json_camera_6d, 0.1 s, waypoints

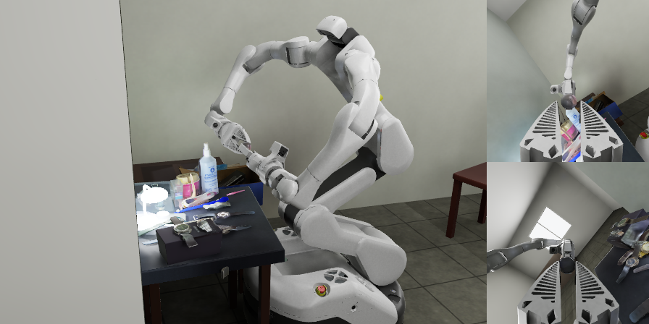R 2 -58 1929, 36 35 -87, -55 83 11, 36. L 17 -41 1891, -36 -35 86, 75 43 49, 52. Camera 877, 0 -94 -34
{"right": {"position": [0.002, -0.058, 1.929], "rotation": [-0.757, -0.432, -0.489, -0.545, 0.831, 0.110], "gripper": 0.036}, "left": {"position": [0.017, -0.041, 1.891], "rotation": [0.547, -0.830, -0.110, 0.755, 0.432, 0.493], "gripper": 0.052}}

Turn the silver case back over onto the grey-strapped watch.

{"right": {"position": [0.001, -0.058, 1.929], "rotation": [-0.758, -0.429, -0.492, -0.544, 0.831, 0.113], "gripper": 0.033}, "left": {"position": [0.015, -0.044, 1.900], "rotation": [0.544, -0.832, -0.112, 0.758, 0.430, 0.491], "gripper": 0.054}}
